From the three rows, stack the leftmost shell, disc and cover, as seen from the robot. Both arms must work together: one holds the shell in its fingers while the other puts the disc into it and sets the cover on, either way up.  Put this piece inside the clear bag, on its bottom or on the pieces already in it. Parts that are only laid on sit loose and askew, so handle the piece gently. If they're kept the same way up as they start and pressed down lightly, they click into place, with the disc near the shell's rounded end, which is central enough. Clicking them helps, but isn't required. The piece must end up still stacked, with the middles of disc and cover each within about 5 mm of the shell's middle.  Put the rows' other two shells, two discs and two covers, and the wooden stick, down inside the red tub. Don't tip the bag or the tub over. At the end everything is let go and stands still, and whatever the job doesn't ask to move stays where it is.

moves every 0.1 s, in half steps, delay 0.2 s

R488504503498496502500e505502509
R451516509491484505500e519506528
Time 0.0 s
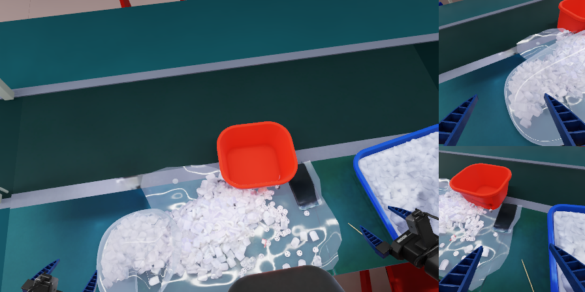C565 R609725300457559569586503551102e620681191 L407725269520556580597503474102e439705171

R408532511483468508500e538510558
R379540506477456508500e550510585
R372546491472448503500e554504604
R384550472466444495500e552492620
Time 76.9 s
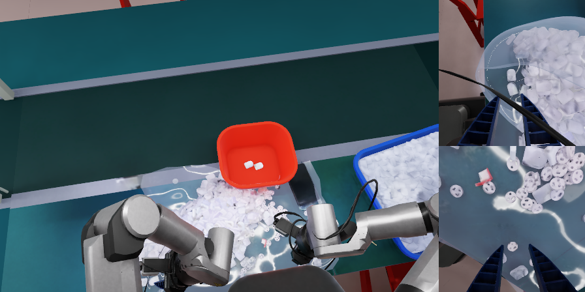C565 R565771282500600500558500581038e618662281 L454754264437577490493506600030e455652282

hold
hold
R500506502500500500487
R500512502500500500487
R500510502500500500493
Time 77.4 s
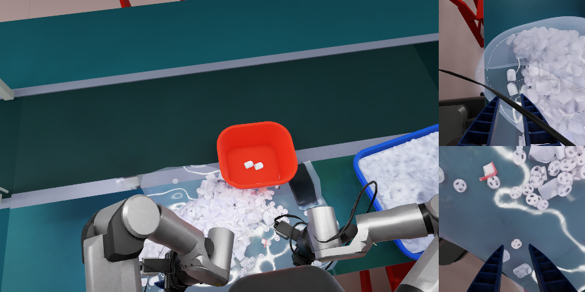C565 R565771282500600500559500581032e618662281 L454754264437577490493506600030e455652282

R498510498
R498512500
R500514498
R500512498
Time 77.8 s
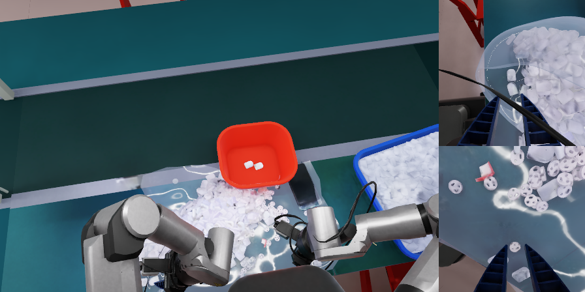C565 R566773282500600501559500581026e618663281 L454754264437577490493506600030e455652282

R498510498
R498506498
hold
R498502500498500500484
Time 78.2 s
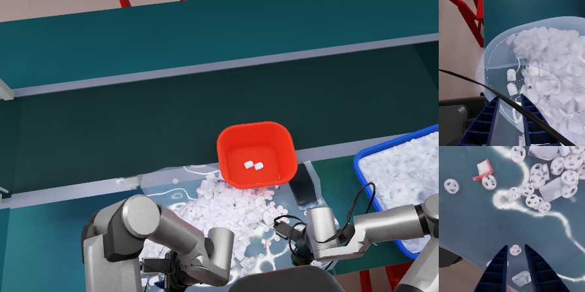C565 R566775282500600501559500581026e617664281 L454754264437577490493506600030e455652282

R498502500498500500484
R498502500500498500491
R498500498500498500494
R498500498500498500494
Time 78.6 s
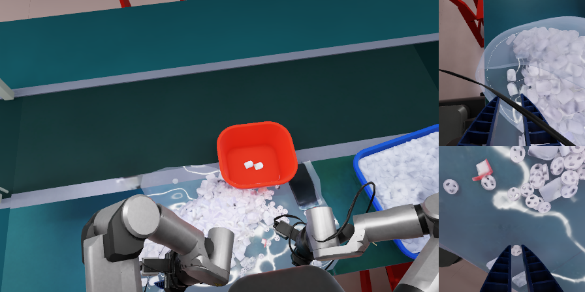C565 R566775283500600500559500581015e617664281 L454754264437577490493506600030e455652282

R498502498500500500495
R498490498500500500504
R498476498
R500472502
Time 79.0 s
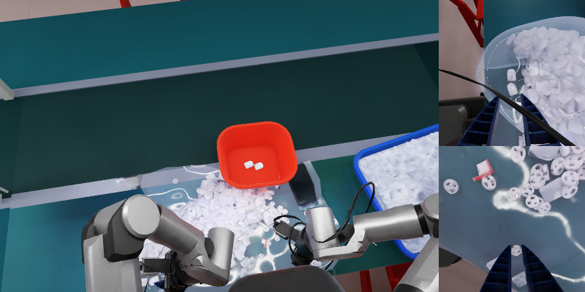C565 R565774282500600500558500581015e617664281 L454754264437577490493506600030e455652282

R501484506
R502496502
hold
hold
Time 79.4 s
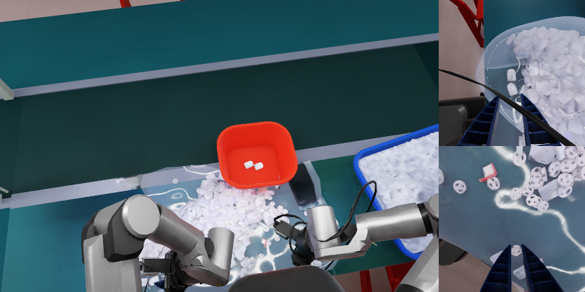C565 R565771282500600500559500581015e618661282 L454754264437577490493506600030e455652282

R500488538506506499500e498490504
R493454632522520498500e489472513
R480402731542536500500e480452522
R471354766550546507500e475440526
R466336730545542513500e476440520
